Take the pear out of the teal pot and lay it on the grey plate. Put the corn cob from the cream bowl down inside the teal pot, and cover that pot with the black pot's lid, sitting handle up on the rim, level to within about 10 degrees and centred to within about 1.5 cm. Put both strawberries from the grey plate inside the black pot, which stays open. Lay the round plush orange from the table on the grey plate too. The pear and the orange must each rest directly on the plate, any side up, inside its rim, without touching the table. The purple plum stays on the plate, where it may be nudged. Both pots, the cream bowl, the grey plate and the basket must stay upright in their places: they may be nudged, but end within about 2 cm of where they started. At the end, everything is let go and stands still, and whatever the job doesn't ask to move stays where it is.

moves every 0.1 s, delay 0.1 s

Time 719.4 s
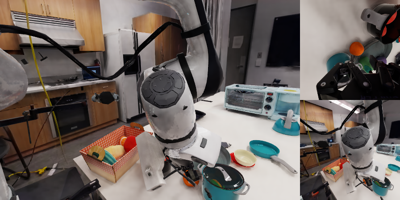C515 R526582350525584549475457587047e464432300

hold
hold
hold
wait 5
R502508505500500500521
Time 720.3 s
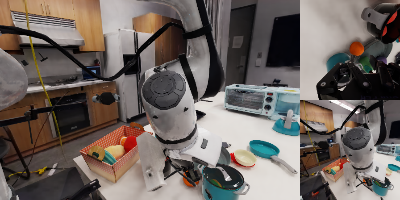C515 R526582351525584549475456587047e465432300

R505517511500500500521
R508527516500500501519
R510535518499500501509
R510540517
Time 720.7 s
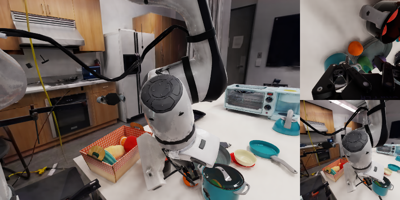C515 R527584354526582550475456586068e468434300

R509540514498500502500
R508536511498499503500
R507527507498499503500
R506523505498500502500
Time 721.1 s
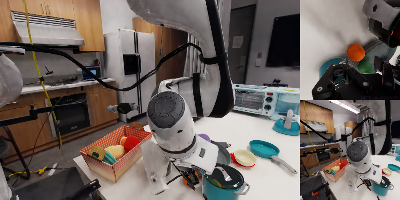C515 R529592358526582551475455586068e476440303

R505520504497500501500e515515511
R504518503497500501500
R502517505497500502500
R502517505
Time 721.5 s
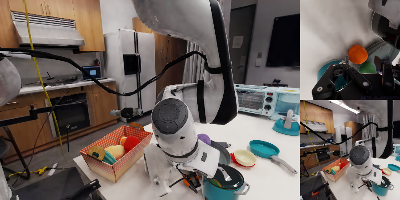C515 R531596360526583550476455586068e480443304

R502518504
R502518502
R501516500
R501513499
